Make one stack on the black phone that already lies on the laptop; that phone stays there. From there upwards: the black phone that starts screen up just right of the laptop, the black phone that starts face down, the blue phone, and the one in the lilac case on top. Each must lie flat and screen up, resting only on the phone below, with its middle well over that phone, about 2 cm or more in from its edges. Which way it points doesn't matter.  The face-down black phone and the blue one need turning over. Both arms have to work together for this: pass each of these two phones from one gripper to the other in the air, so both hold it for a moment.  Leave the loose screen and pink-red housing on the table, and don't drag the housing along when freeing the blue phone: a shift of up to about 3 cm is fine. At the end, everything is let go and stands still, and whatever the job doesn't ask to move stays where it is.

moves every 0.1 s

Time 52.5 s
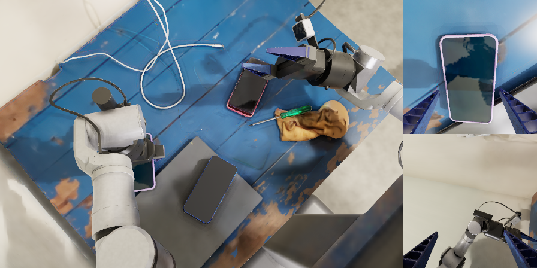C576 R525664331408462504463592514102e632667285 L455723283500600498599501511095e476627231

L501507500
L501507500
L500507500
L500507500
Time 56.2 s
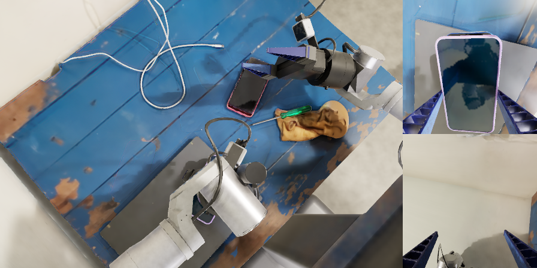C576 R525664331408462504463592514102e632667285 L504710264496599514586511451082e465625211

L502508499
L500508500
L500507500
L501506500
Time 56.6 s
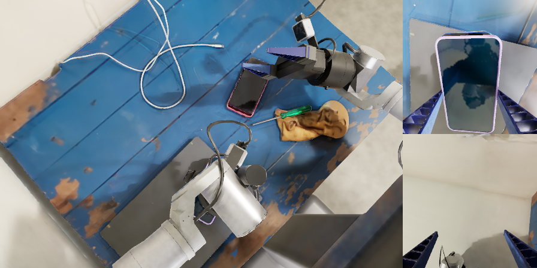C576 R525664331408462504463592514102e632667285 L504713264496599514586511450082e466626210

L500506500
L500506500
L500504500
hold
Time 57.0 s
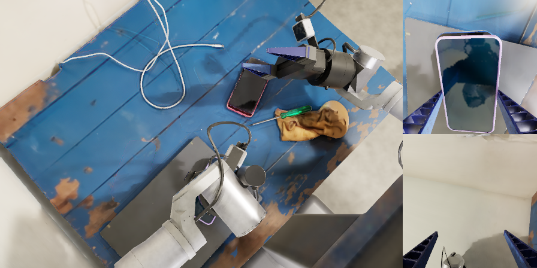C576 R525664331408462504463592514102e632667285 L504715264496599514586510450082e466627210

hold
hold
L500500500500500500522
L500500500500500500522
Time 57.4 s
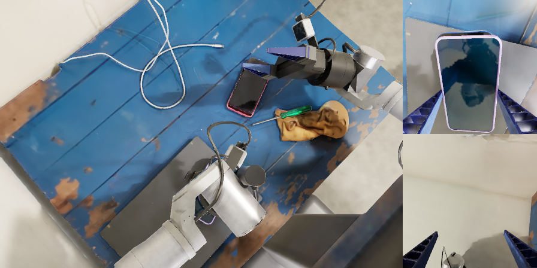C576 R525664331408462504463592514102e632667285 L504715264496599514586511450092e466628210

L500500500500500500519
hold
hold
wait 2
L500491500
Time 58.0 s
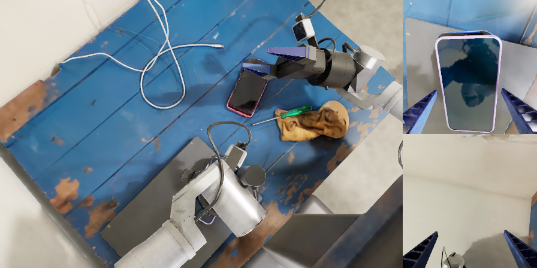C576 R525664331408462504463592514102e632667285 L504715264496599514586511450103e466628210

L500481500
L498467505
L498459509
L496457518
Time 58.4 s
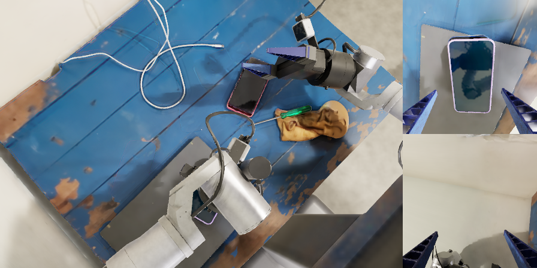C576 R525664331408462504463592514102e632667285 L504702265497599513586509450103e465621212

L496460524
L496476518e502493511
L498491507e502501504
hold
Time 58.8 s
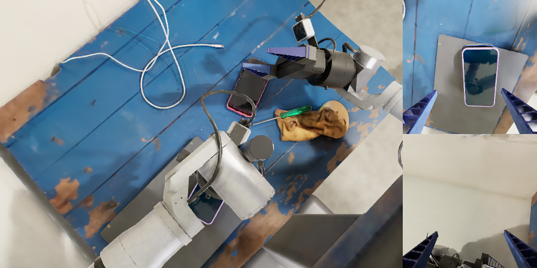C576 R525664331408462504463592514102e632667285 L503694271496599514586511450103e465618216

hold
hold
hold
hold
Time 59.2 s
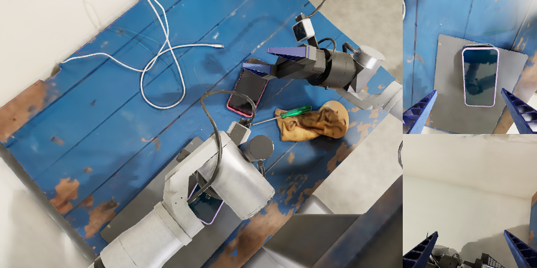C576 R525664331408462504463592514102e632667285 L503694271496599514586511450103e465618216

hold
hold
hold
hold
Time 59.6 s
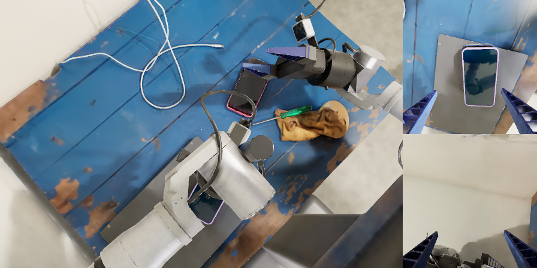C576 R525664331408462504463592514102e632667285 L503694271496599514586511450103e465618216

hold
hold
hold
hold
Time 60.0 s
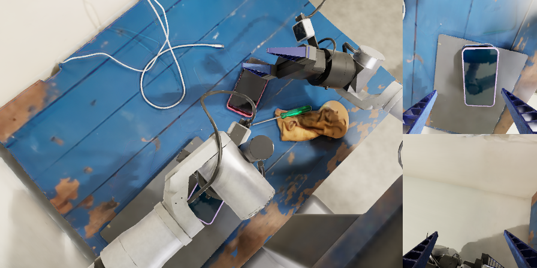C576 R525664331408462504463592514102e632667285 L503694271496599514586511450103e465618216

done
